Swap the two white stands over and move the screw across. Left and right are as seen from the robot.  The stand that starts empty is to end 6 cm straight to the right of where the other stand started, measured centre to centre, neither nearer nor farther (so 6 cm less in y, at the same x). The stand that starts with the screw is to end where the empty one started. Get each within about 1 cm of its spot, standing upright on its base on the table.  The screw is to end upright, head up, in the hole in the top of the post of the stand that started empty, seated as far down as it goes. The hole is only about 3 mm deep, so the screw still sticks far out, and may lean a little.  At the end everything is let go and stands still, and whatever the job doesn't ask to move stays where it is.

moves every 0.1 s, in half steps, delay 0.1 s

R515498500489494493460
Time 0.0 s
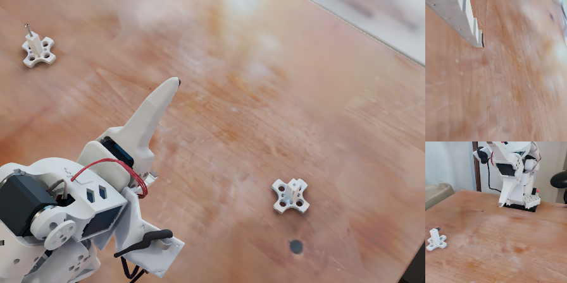C563 R491620306546575548448567447115

R531498499479490487460
R532502496474490491460
R530500495473488494460
R530502495472486496460
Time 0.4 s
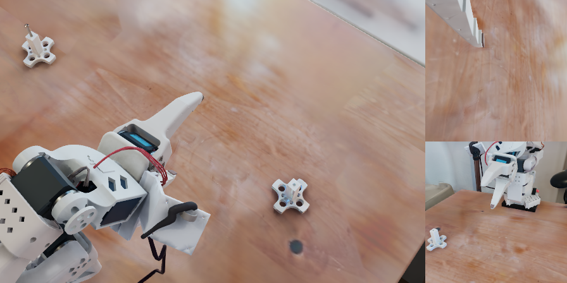C563 R495621307547578542460561432067

R532502496472486498464
R530502495473486500479
R530502495475484499491
R530502497477482499500
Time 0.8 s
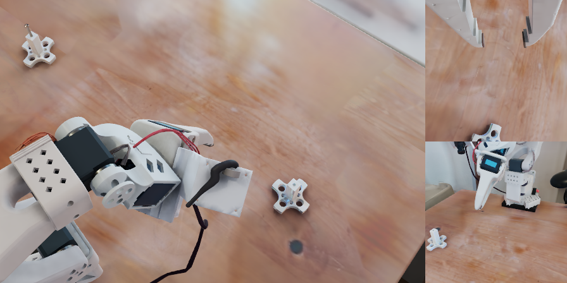C563 R501621307544584533474547416026

R530502497477482501500
R528504496476482503500
R527506492476480505500
R527506492476480505500
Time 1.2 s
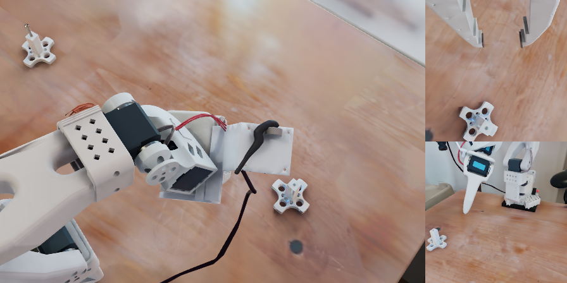C563 R507621307540588526490532406025

R527504494478480505500
R525506494479478506500
R525506494481478506500
R527506492481478506500
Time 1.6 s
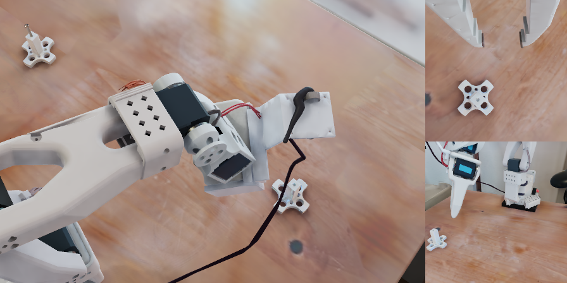C563 R513621307535592520509518402025

R527506492481476508500
R523508493483478507500
R519510492488484508500
R517508493490488507500
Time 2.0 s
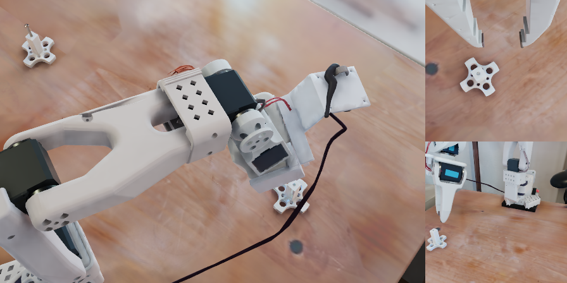C563 R517622307529595514528506404025

R515508493493488504500
R513508494492488502500
R512508492492488502500
R512508492494490502500
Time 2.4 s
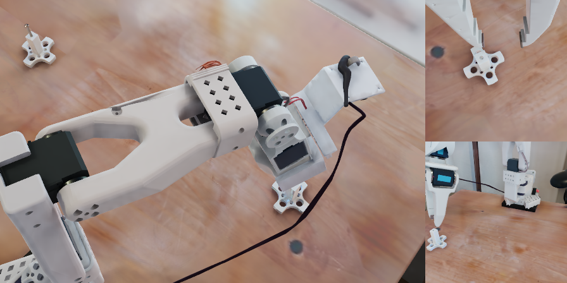C563 R520624308526596512539501408025

R506506492
R502502493
R501502491
R502500493
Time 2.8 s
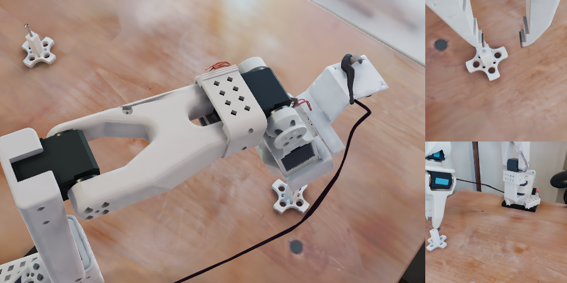C563 R521624308525596512543500410025

R502502493
R502502493
R501500496
hold
hold
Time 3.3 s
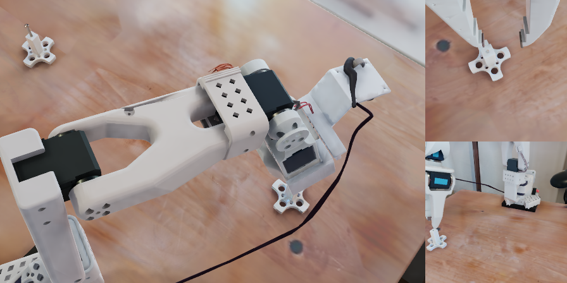C563 R521625307525596511542500409025

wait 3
R503514495
R506528492500504500500
R506522494
R499522496
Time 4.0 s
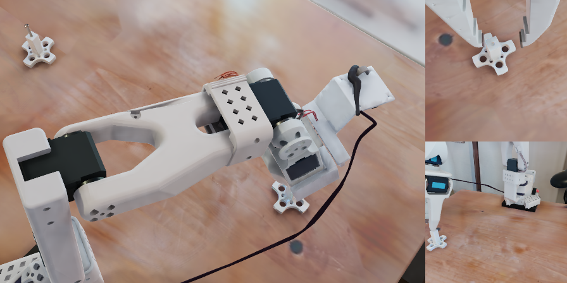C563 R523627306526596511541499409025

R500522500
R498524499
R499520498
R498514499
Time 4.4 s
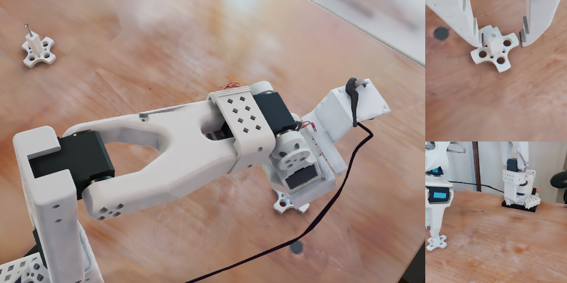C563 R523631306526596511541499409025

R498512499
R498516499
R498518499
R498514499
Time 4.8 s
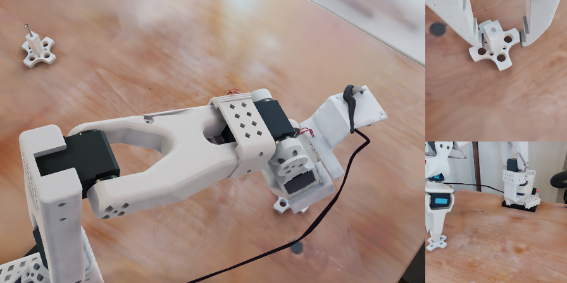C563 R523633306526596511541499409025

R498508499
R498504499
hold
hold
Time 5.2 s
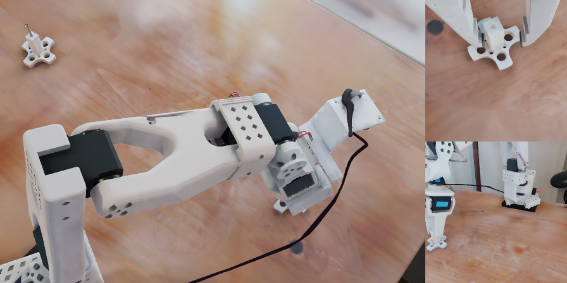C563 R523634306526596511541499409025

hold
hold
hold
hold
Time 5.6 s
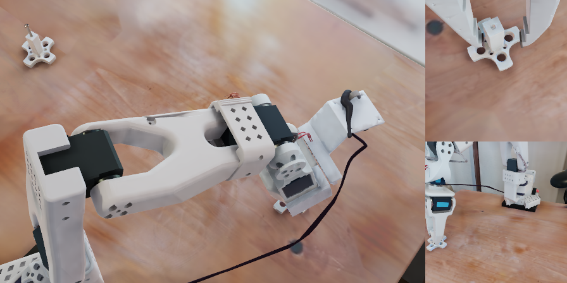C563 R523634306526596511541499409025

R500500500500500500476
R500500500500500500476
R500500500500500500487
R501500502500500500490
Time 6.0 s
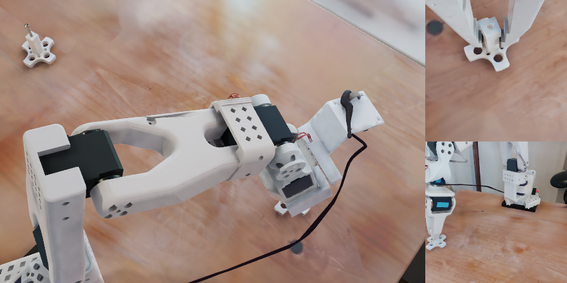C563 R523634306526596511541499409011

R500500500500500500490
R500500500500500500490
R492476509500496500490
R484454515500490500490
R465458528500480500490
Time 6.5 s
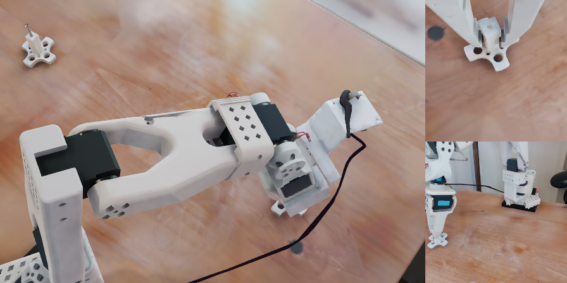C563 R521633305523597510541499409011

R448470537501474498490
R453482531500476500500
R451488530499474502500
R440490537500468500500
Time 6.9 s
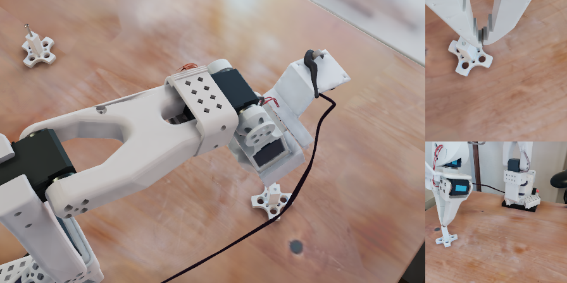C563 R514627311523596514553500415000

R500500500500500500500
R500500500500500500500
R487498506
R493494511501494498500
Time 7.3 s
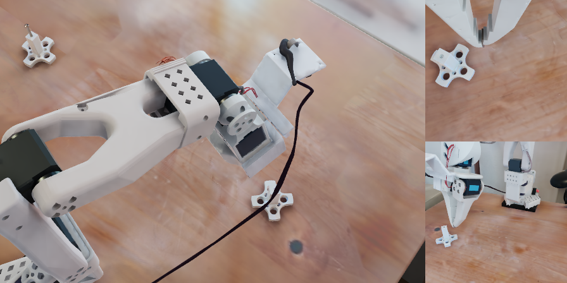C563 R510627312521597515558500419000

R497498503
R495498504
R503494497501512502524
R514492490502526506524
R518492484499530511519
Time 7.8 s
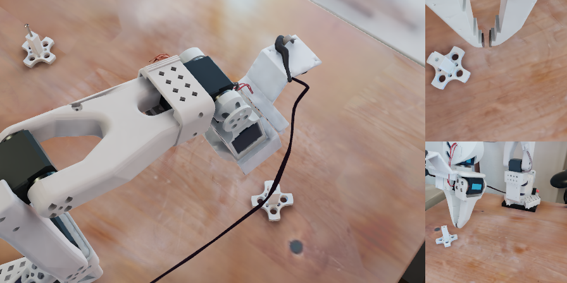C563 R509626313520597515556501417012

R518492484496530514505
R520496483496530514500
R520498483496530514500
R518500484496530514500
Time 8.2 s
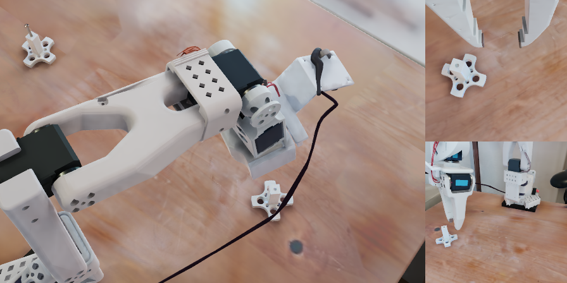C563 R512625310514599508537503407024

R515500487495526512500
R511500488497520509500
R511500488499518504500
R514500490501518502500
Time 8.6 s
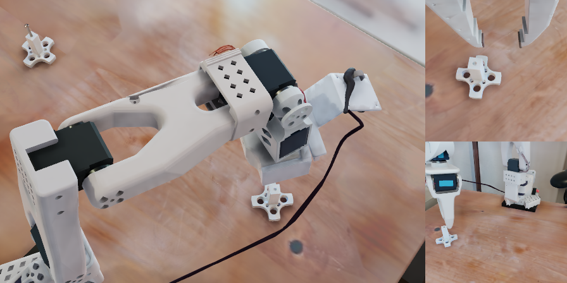C563 R515625308507600504521502402024

R514500490501520502500
R510500491501518502500
R506500494501508502500
R503500497
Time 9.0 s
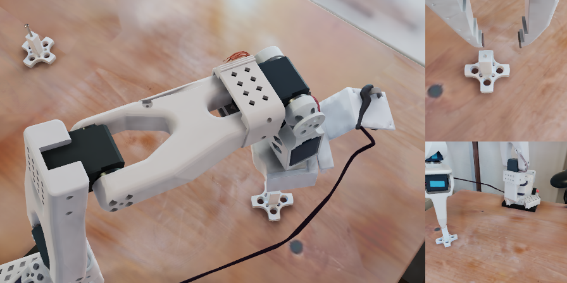C563 R517626306507600503510502401024

hold
hold
hold
hold
hold
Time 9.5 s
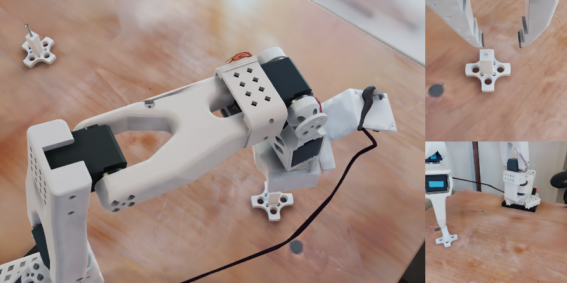C563 R517626306506600503510502401024

hold
hold
R502510493500504500500
R503522489499506498500
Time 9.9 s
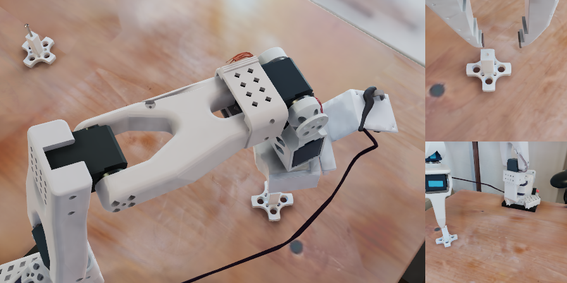C563 R518626306506600503509502400024

R501526491
R497524497
R498522499499500502500
R498518499
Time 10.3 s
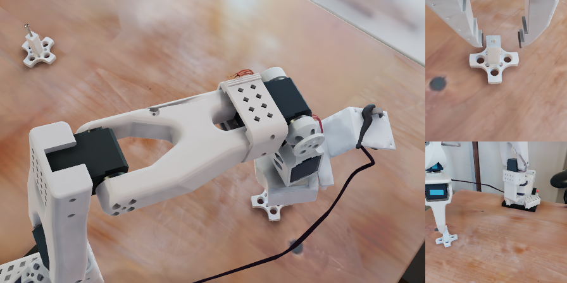C563 R518630304508600503507502400024

R498514499
R498514501
R498518501
R498518499
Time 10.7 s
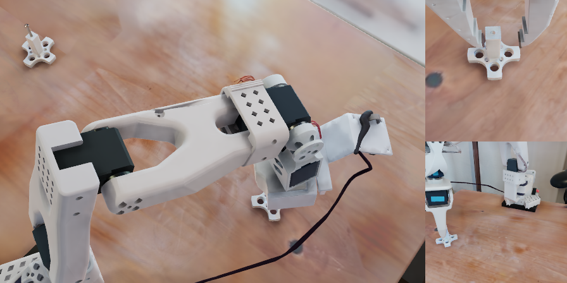C563 R518633304507600503507502400024

R498512499
R498506499
R498504501
hold
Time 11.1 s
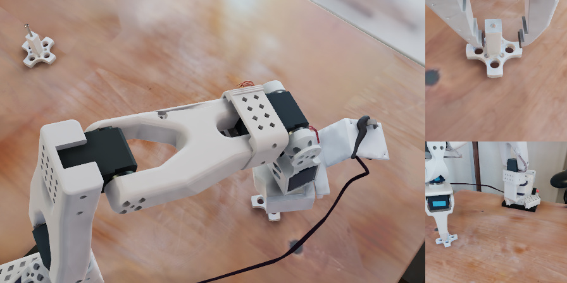C563 R518634304507600503507502400024

hold
hold
hold
hold
hold
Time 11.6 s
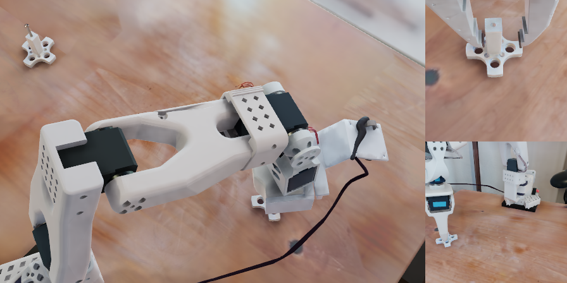C563 R518635304507600503507502400024

R500500500500500500476
R500500500500500500476
R500500500500500500487
R500500500500500500492
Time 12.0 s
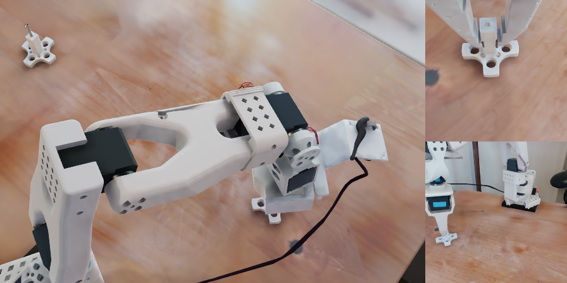C563 R518635304507600503507502400009

R500500500500500500492
R500500500500500500492
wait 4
R492478507500492500492
R482454516500482500492
R468458526500472500492
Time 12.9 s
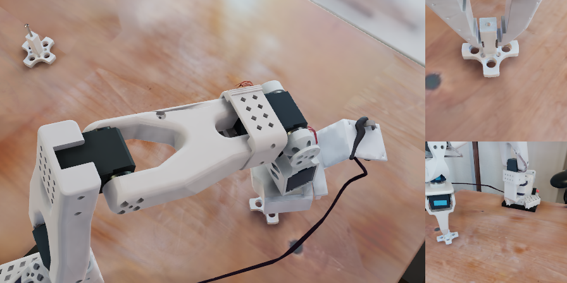C563 R516633304505600502508501400009

R456472534500464500492
R450482534500462500492
R451488532500462500492
R453490531500462500492
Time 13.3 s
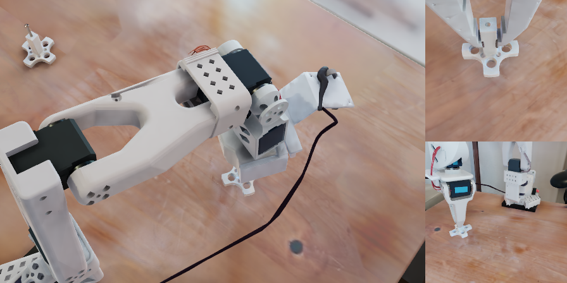C563 R509628310505600503529501404009

R453492531500462500492
R452492529500462500492
R454494529500462500492
R456496528500462500492
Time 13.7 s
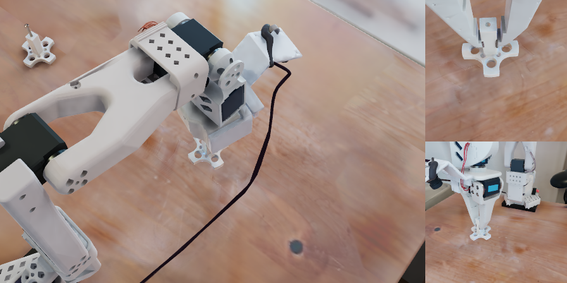C563 R499626316504600504552501415009

R456496526500462500492
R456496528500462500492
R457496530500460500492
R456496528500462500492
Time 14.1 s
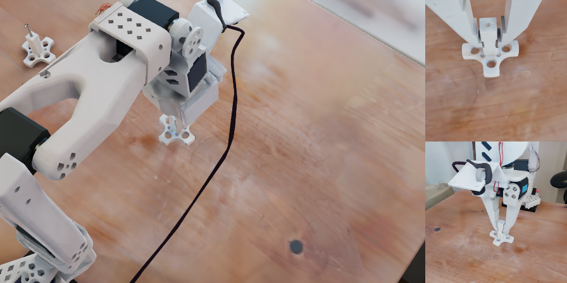C563 R491626322503600505572501431009

R456498526500462500492
R457498530500462500492
R455498531500462500492
R452500529500462500492
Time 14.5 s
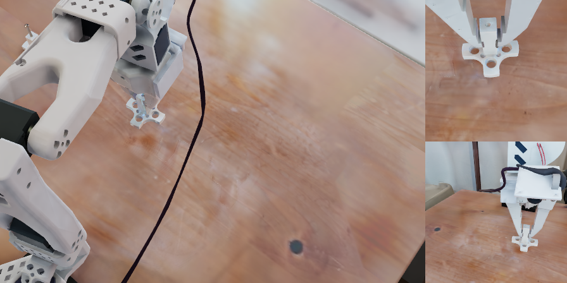C563 R482627327502600505587501451009

R452500529500462500492
R451500532500462500492
R449502532500462500492
R452504529500464500492
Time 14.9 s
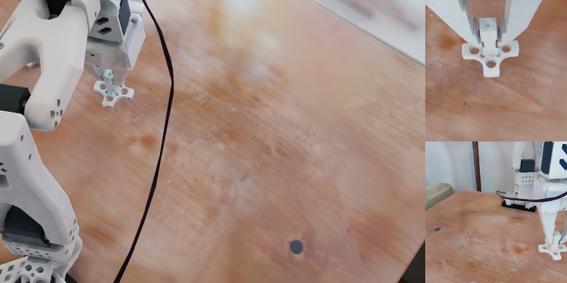C563 R473627333501600505597500475009

R461504522500472500492
R468502518500478500492
R479500513500484500492
R482504510500486500492
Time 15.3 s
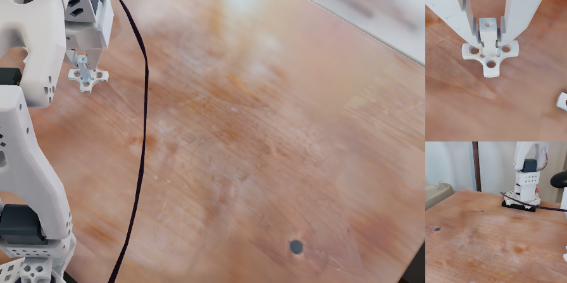C563 R466628338500600505600500491009

R484508509502488499492
R486508509502488499492
R486506510502490499492
R487506512504490499492
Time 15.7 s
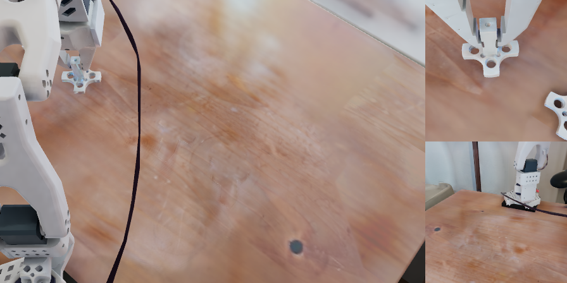C563 R464630339500600503600500497009

R487506512504490501492
R488504510502490499492
R492500507502492499492
R495496504
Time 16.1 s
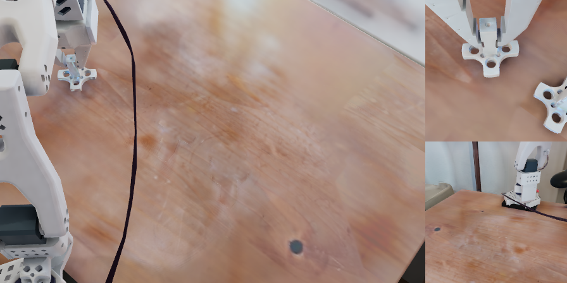C563 R462632340500600504600500502009

R495496504
R495496504
R495496504
hold
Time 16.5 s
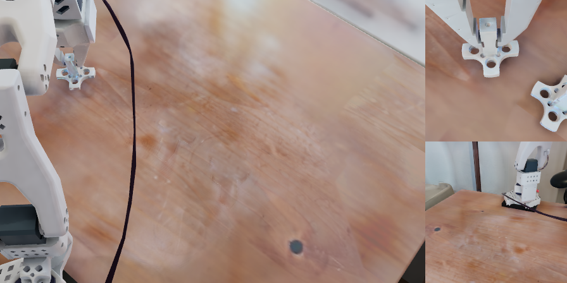C563 R462632341500600505600500503009

hold
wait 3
R499506496
R498512494
R498512494
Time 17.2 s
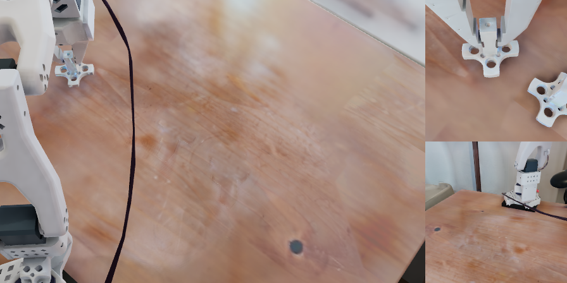C563 R461632341500600506600500504009

R500514494
R499514496498500501492
R499514496
R501510496
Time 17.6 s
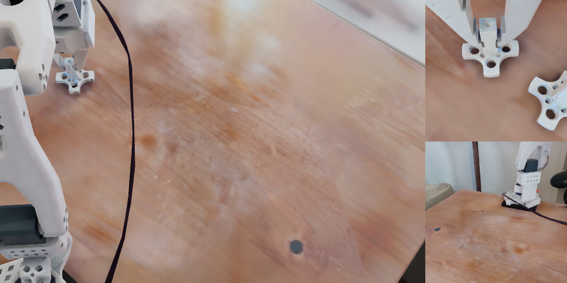C563 R461634341500600507600500504009

R500506494
R499502496
R501502498
R501504498
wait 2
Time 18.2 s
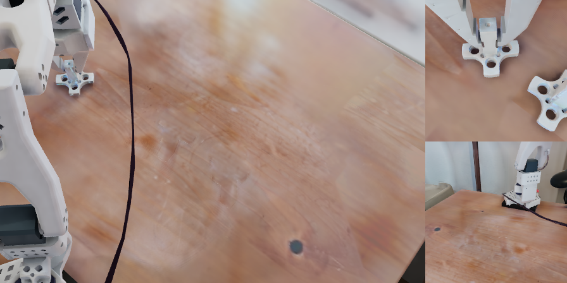C563 R461635341500600506600500505009

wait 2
R501500498498500501514
R499500498498500501513
R500500500500500500510
hold
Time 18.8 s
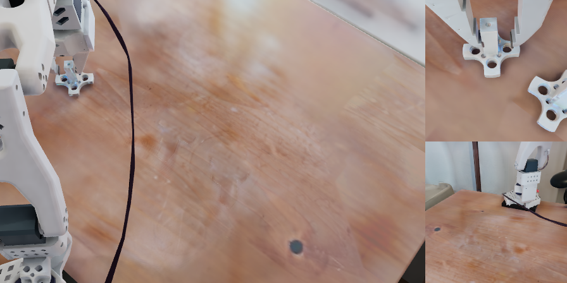C563 R461635340500600506600500505019

hold
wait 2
R504478501502502499500
R509456501506504500500
R497434509515498502500
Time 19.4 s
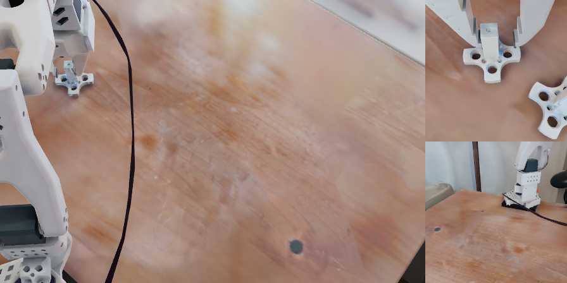C563 R461634339500600504600500505020

R481418519523492501500
R470446526521488502500
R465480530515486502500
R468494525509488501500
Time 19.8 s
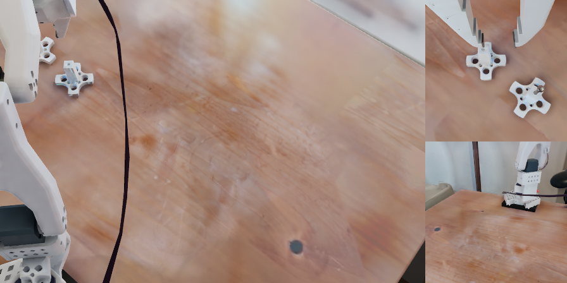C563 R458622343498598517600500509020

R474498518506490500500
R483498512504492501500
R486500510502494501500
R486502510504496501500
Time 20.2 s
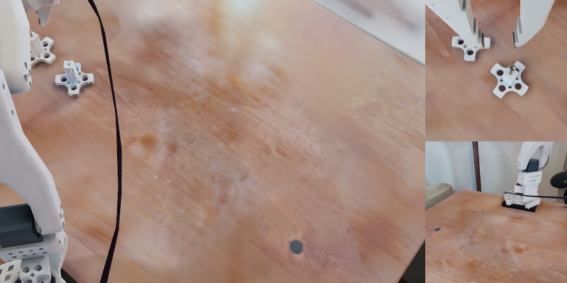C563 R453621347497598521599500515020

R486504510504496501500
R488504510504496501500
R487504512504496501500
R487504512506496500500
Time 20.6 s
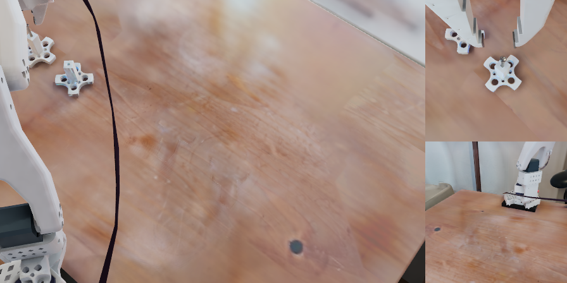C563 R452623348496598521599500517020

R492502507
R495498504
R497496503
R497498503
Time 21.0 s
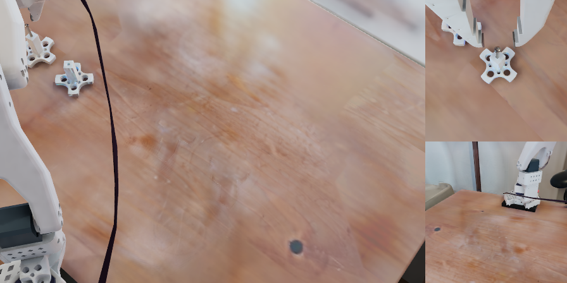C563 R451623349496597523598500518020

hold
R496498501
R499496502
hold
hold
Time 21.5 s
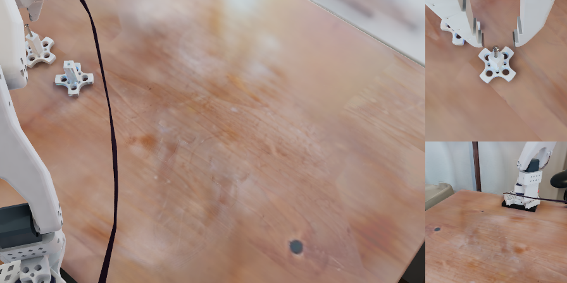C563 R450623349496597524598500519020

hold
hold
R499508498498500499492
R499514496496500499492
R499512496496498499495
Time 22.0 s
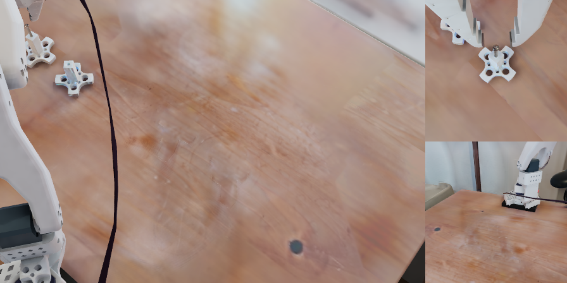C563 R450624350496597523598500519016

R498510499
R496512499
R495514497496498499500
R497516497
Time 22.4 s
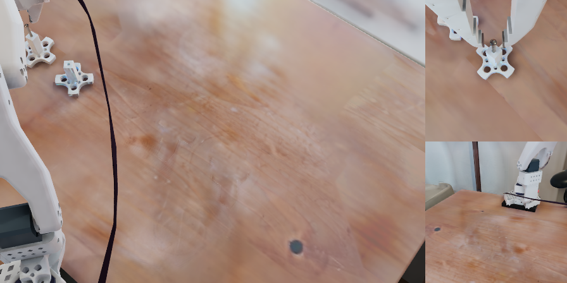C563 R450625350496597523598500519013

R499510498
hold
hold
hold
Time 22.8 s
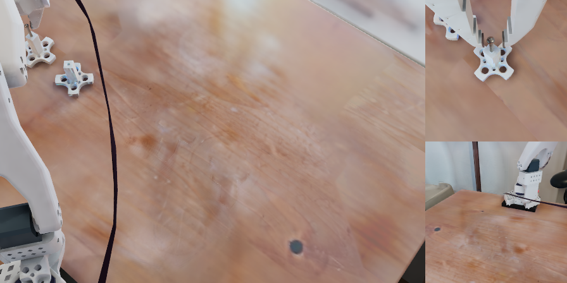C563 R449627349496598521598500520013

R498500501
R498500501
R498500499
hold
R498500499500498500495
R498500499500498500495
R500500500500500500495
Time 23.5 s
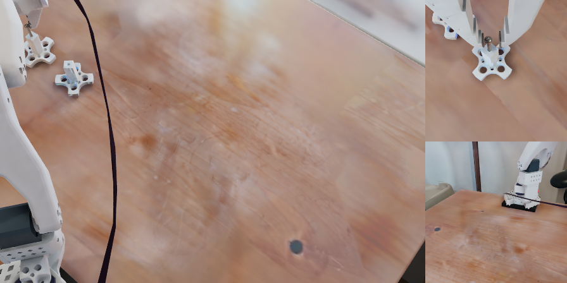C563 R449627349496598521598500520010

R500500500500500500495
R500500500500500500495
hold
hold
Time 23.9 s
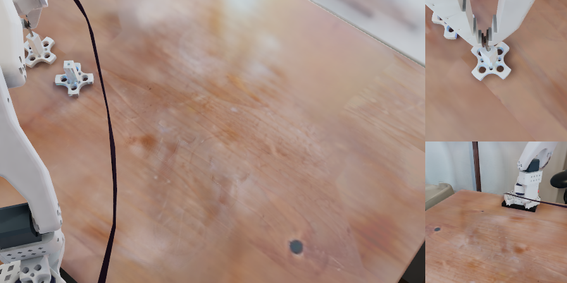C563 R449627349496598521598500520003

hold
R500500500500500500506
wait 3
R500496500
R500492500
R500488500
R499488498
R508476500502502499500
R516464497502504501500
R529472485502512501500
